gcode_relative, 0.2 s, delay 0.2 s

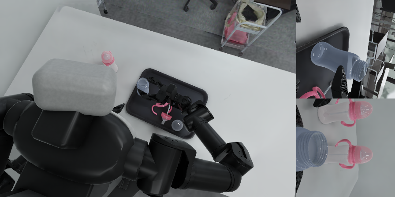R 338 -48 105, 23 94 -25, 97 -24 -1, 64. L 237 38 75, 74 -58 -35, -50 -81 30, 87. Camera 30 -186 986, 27 9 -96, 32 -95 0

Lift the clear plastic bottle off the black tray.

T1 G91 G1 X0.0 Y0.0 Z0.0 A0.0 B0.0 C0.0 S22.8
T2 G91 G1 X11.8 Y-12.2 Z-1.6 A3.2 B-4.0 C-3.4 S87.9
